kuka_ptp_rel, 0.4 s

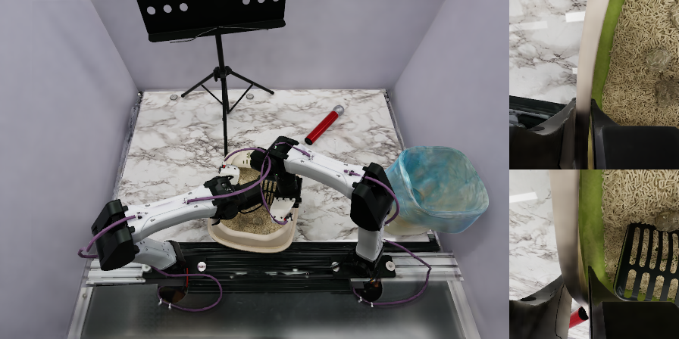R joints 53 109 93 -93 -1 -116, 201 -84 116, -22 -23 -95, 16 95 -27, 15. L joints -63 78 59 -73 -36 -57, 159 170 121, 51 28 -81, -1 -94 -33, 12. Camera -161 42 950, 48 0 -88, 0 -100 0

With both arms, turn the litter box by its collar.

R: PTP_REL {A1 -0.09, A2 -0.67, A3 0.58, A4 0.08, A5 0.43, A6 0.52}
R: GRIP(47.6)
L: PTP_REL {A1 -0.24, A2 -0.41, A3 1.13, A4 -1.16, A5 0.00, A6 -0.31}
L: GRIP(47.8)
